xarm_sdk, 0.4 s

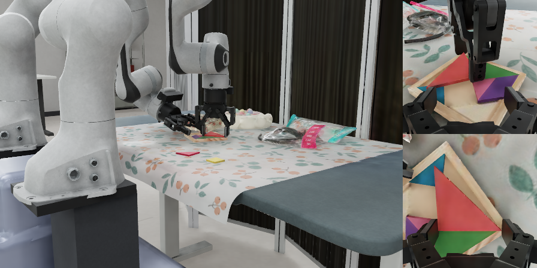R 550 -24 20, 0 1 -100, 53 -85 -1, 71. L 528 54 22, 21 -90 -37, -97 -23 0, 77. Camera -347 -1045 280, 62 76 -19, 77 -63 0
right.set_servo_cartesian([550.0, -23.8, 20.3, -179.6, -0.1, 32.0])
right.set_gripper_position(710)
left.set_servo_cartesian([528.0, 53.7, 22.1, -180.0, -68.3, -76.9])
left.set_gripper_position(765)

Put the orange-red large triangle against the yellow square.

right.set_servo_cartesian([550.6, -23.5, 21.6, -179.6, -0.1, 32.0])
right.set_gripper_position(567)
left.set_servo_cartesian([526.1, 56.5, 9.4, -179.8, -66.8, -77.0])
